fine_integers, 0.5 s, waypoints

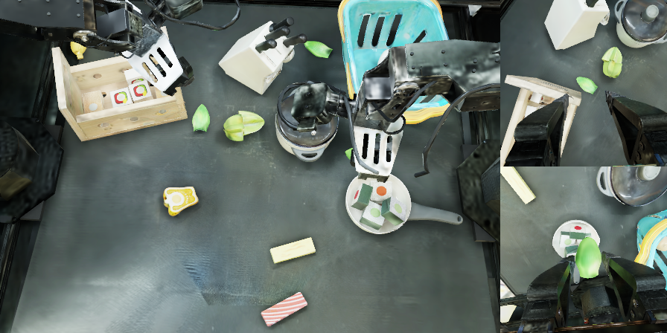R -7 -156 178, 1 -3 -100, 99 -14 1, 33. L 127 138 180, 30 -40 -87, -78 -62 1, 45. Camera -298 15 826, 37 0 -93, 4 -100 2
-691,-15649,17831,23466,20459,-238,3256,12741,13752,17961,25472,-12266,6727,4465

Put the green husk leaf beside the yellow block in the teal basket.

13868,-20054,18203,22835,21417,-196,0,13987,23641,20235,25921,-11663,6799,4596
